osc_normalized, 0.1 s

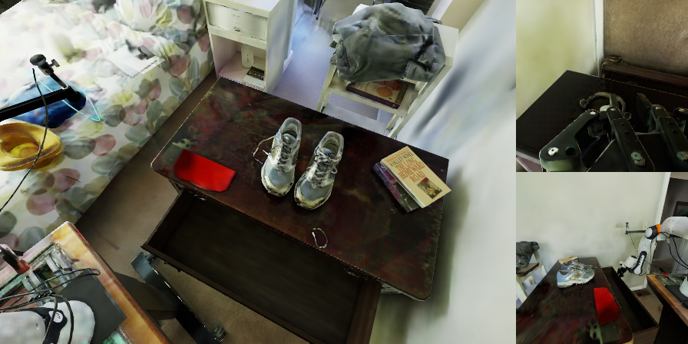R 369 -532 -230, 45 -24 -86, -24 90 -38, 29. Camera 378 -298 709, 35 30 -89, 66 -75 1

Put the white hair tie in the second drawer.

[0.000, 0.000, 0.000, -0.001, 0.003, 0.004, 0.20]
